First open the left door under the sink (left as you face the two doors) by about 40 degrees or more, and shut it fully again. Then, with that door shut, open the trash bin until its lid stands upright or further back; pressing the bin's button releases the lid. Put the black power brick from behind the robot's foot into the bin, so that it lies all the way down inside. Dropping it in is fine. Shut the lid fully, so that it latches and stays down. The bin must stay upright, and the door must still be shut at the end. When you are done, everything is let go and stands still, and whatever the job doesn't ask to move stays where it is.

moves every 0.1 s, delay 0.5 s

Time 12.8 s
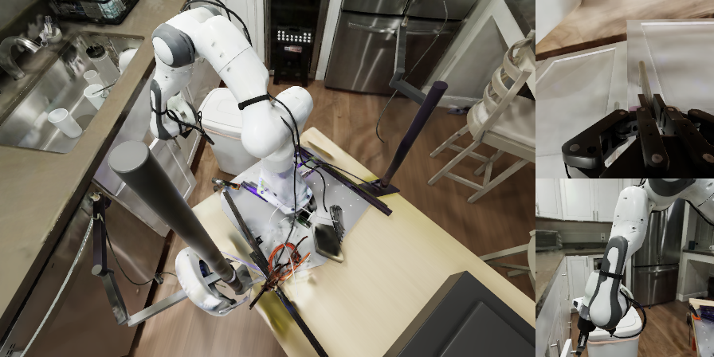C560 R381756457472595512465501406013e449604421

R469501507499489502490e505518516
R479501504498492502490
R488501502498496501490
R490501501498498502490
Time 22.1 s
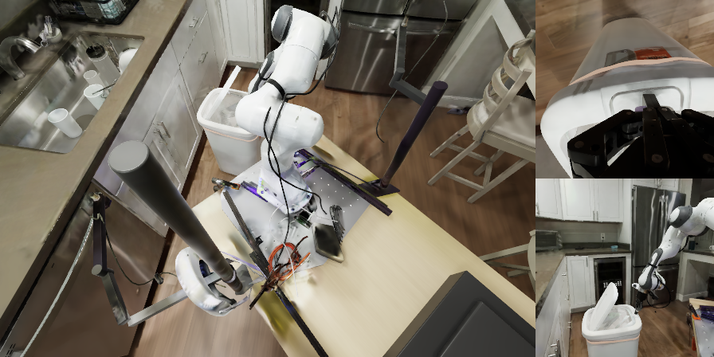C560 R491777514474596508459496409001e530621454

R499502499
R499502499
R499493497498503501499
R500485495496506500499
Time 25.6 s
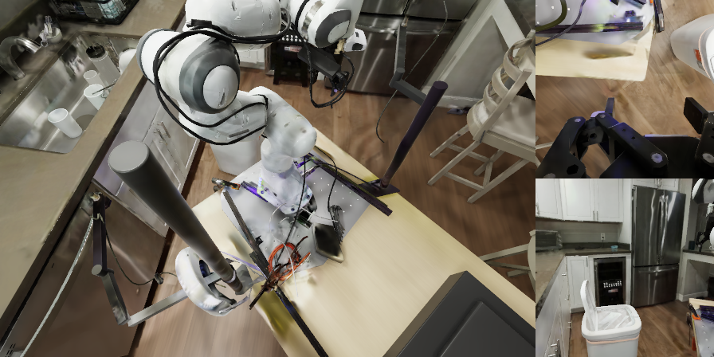C560 R551660432501600505432497574083e462576350

R496518405500546504500e475522555
R491527408502546505500e486511557
R487533412504546507500
R484540417505545508500
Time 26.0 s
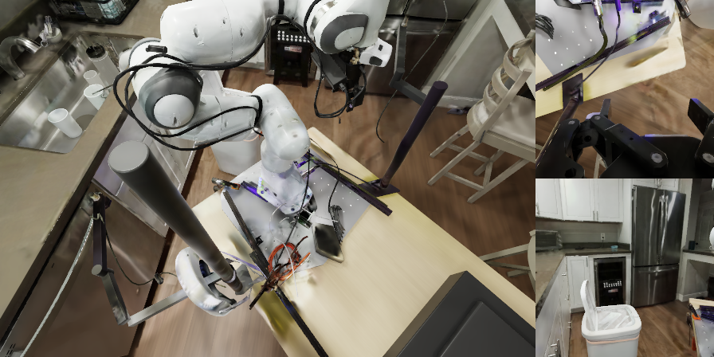C560 R561652406506600502469500595088e447587357

R485545420506545508500
R484551423507544509500
R482555426508543511500
R480559429510542512500e566441498
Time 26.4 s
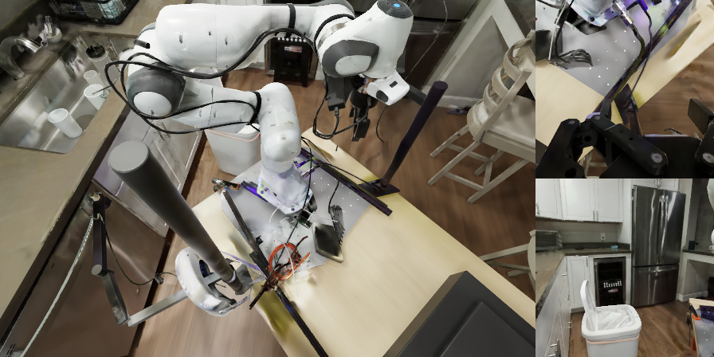C560 R565654378506600501515498599088e442590372

R479561432511541513500e574440476
R479561433512541513500
R480559433512541513500
R479560436511538513500
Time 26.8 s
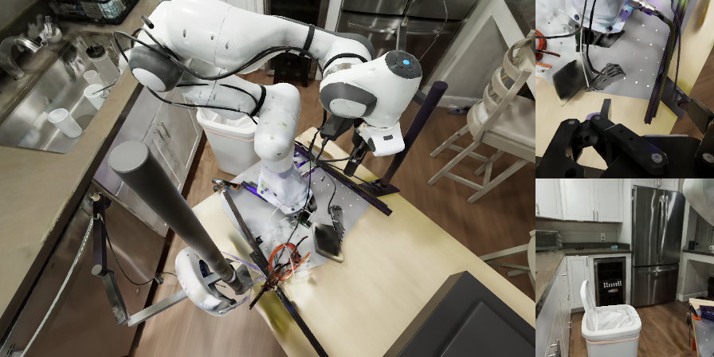C560 R564663352504600505557494582088e448584385

R480562442511535513500e599466443
R484562461510527511500e593478448
R489560477508521509500
R494556496505512507500
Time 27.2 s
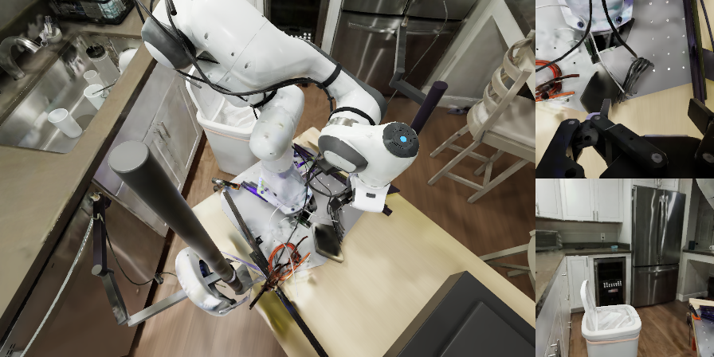C560 R560679331502599515586491551088e465569382

R496553510504505505500
R496544516504501503500
R495536518504500502500
R494524517504500501500
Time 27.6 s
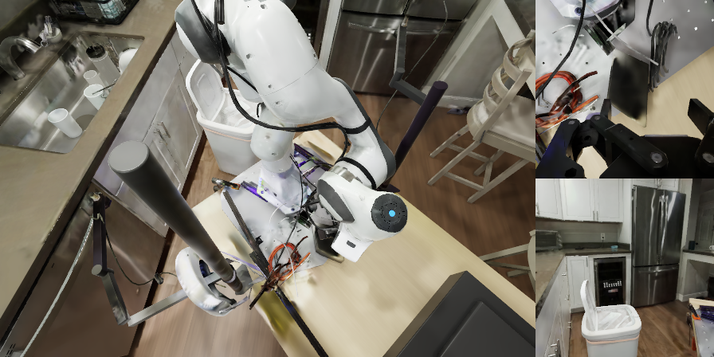C560 R555696313500597523598495518088e490559368

R495514515504500499500
R496506515504500498500
R498502515504500497500
R500500515504500497500
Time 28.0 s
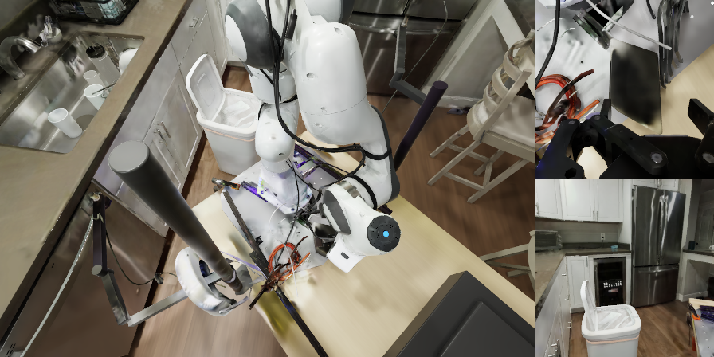C560 R555709311497597524599500511088e510558361

R500500516505500497500
R500500516504501497500
R499500515504501498500
R500499512503500498500
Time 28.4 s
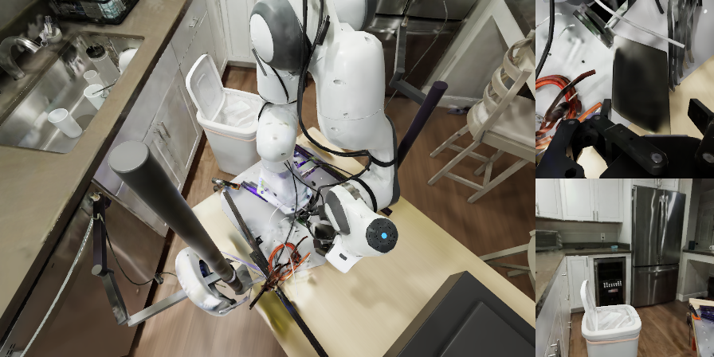C560 R554714312494597523599503511088e518559360

R501498508
R501498504
R500498501
hold
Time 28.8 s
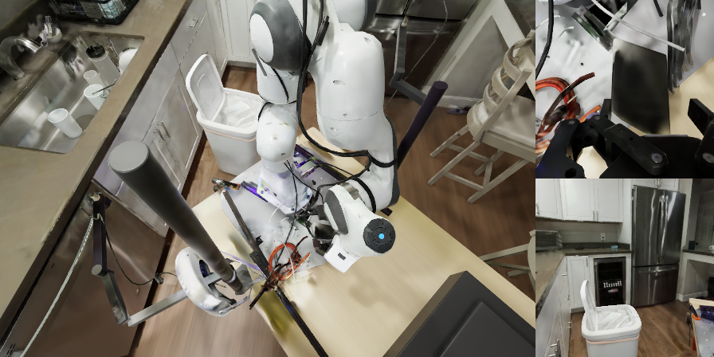C560 R554714313496597525599502511088e518559360

R499500499
R498500498
R499501499
R499500499
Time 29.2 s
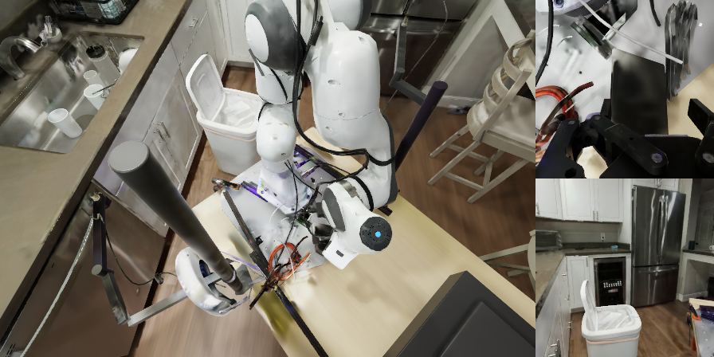C560 R554714316497596527599500511088e517559361

hold
hold
R496506498
R492511498500498501500
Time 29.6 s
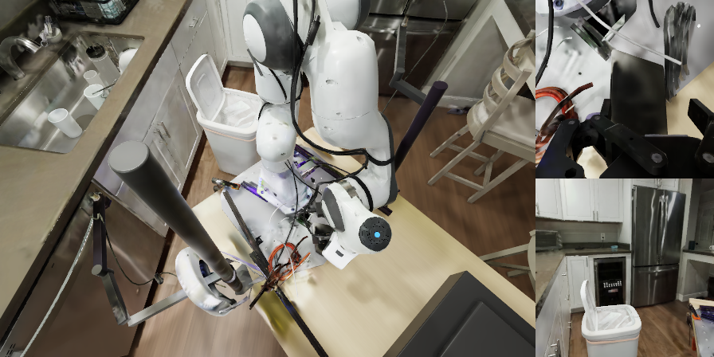C560 R554714316498596527599499511088e516558361

R490515499
R489519499499498502500
R491520499498498502500
R494521498497498502500
R496521498497499503500
R496521497497499503500
R495522496496499503500
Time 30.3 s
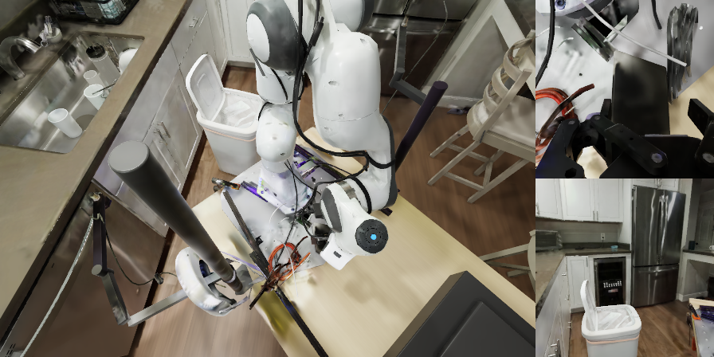C560 R553715316499596529599498512088e518559360

R495522495496499502500
R495522494496500502500
R495522495496500503500
R495517493496499503500
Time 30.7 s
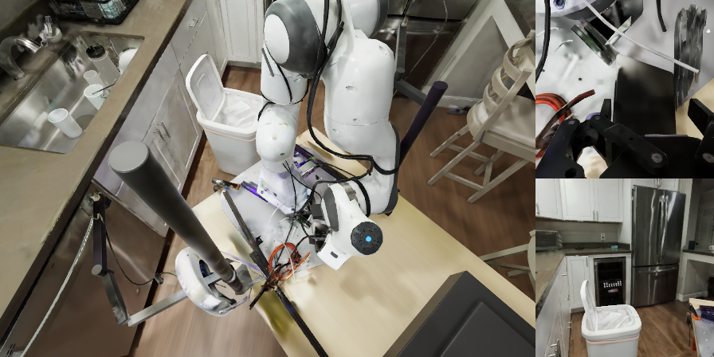C560 R552719318499595530599497513088e525560360

R496513491496499503500
R497509489496499502500
R498506489496500501500
R498505489496500501500
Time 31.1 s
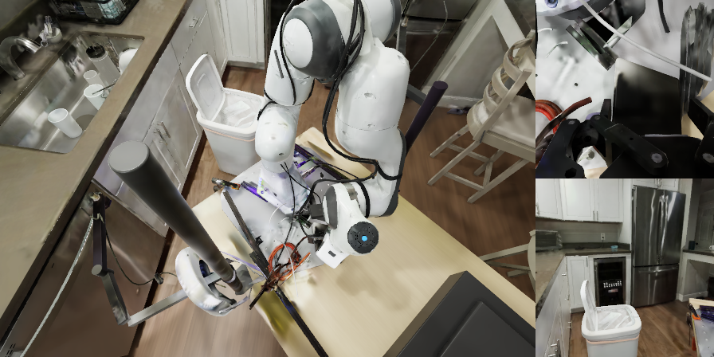C560 R552724320499595530599497513088e531562359

R499505490496500501500
R499504492497500502500
R499504495
R499502497
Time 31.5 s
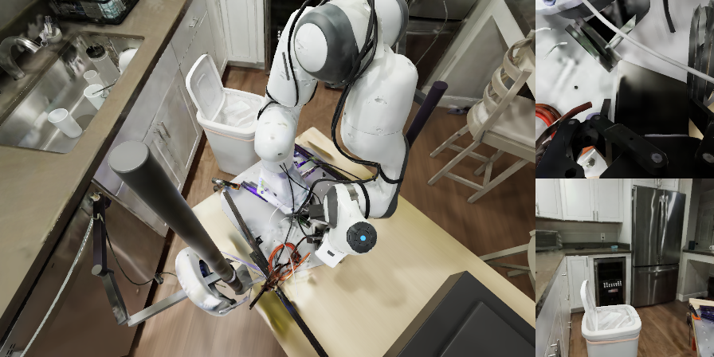C560 R551726321497595530599499513088e535564358

hold
hold
hold
hold
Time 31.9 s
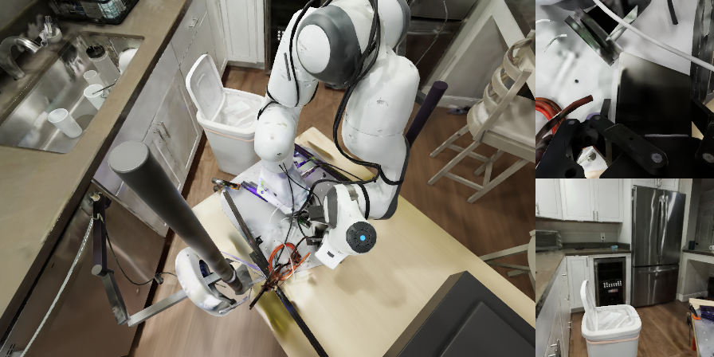C560 R551727319497596528599499513088e537564358

hold
hold
hold
hold
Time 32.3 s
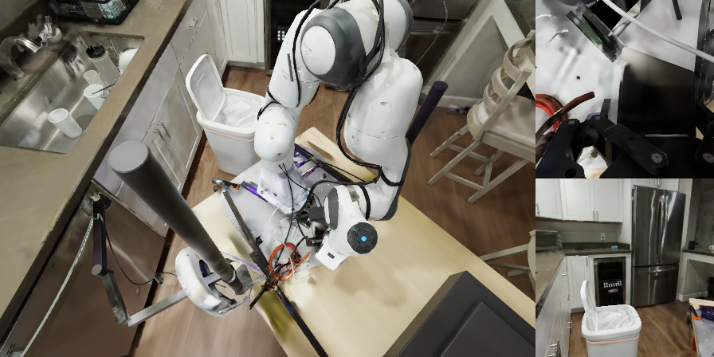C560 R550728318496596527599500514088e538565358

hold
hold
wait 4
R500499500500500499460
R499499500500500499460
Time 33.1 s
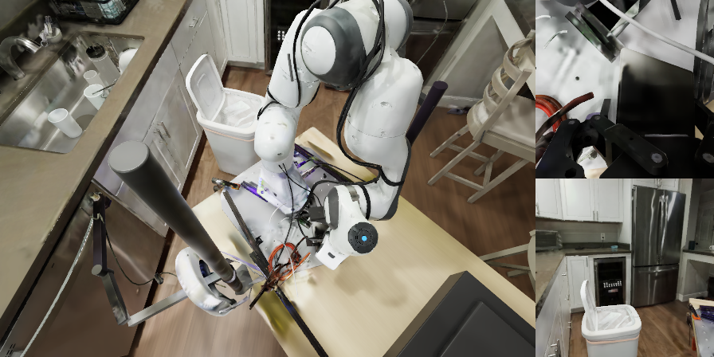C560 R551728318496596527599501513088e538565358

R499500501500500500460
R499500501500500500460
R499500501500500500460
R499500501500500500460
hold
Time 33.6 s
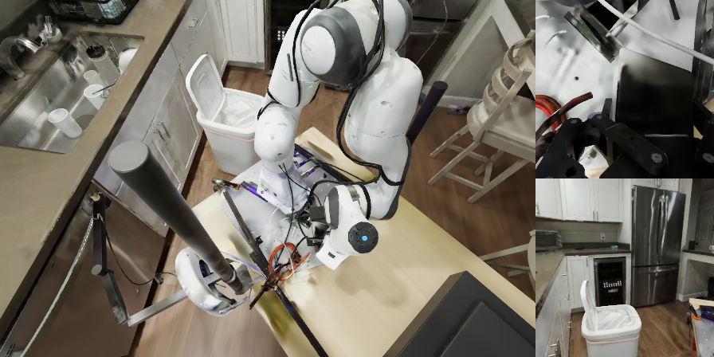C560 R551728318496596527599500513081e538565358

hold
hold
hold
hold
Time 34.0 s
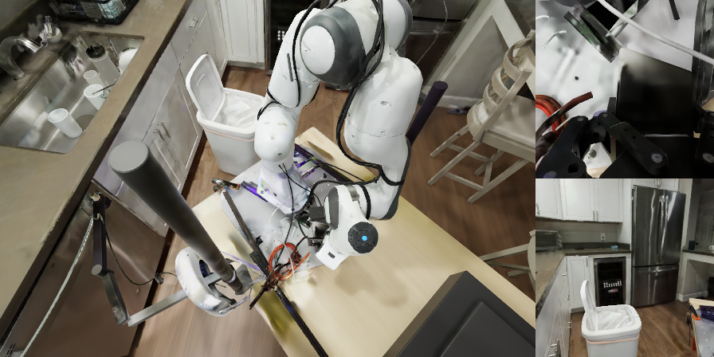C560 R551728318496596527599500513077e537564358

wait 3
R500491499
R500482498
R502466498500499499490
R506452499
R511439511501494495490
R516432521501490493490
R520425537499480490490e343505531
R521421547497473488490
R521417552494468487490
